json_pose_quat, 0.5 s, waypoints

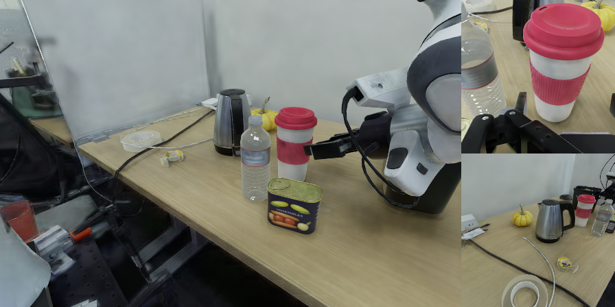R 569 -177 126, 20 88 -43, 98 -21 1, 87. Camera 116 -400 355, 59 67 -46, 74 -68 -5
{"arm": {"position": [0.569, -0.177, 0.126], "rotation": [0.331, -0.656, -0.533, -0.418], "gripper": 0.087}}

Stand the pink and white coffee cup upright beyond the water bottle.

{"arm": {"position": [0.566, -0.175, 0.137], "rotation": [0.339, -0.658, -0.527, -0.419], "gripper": 0.088}}
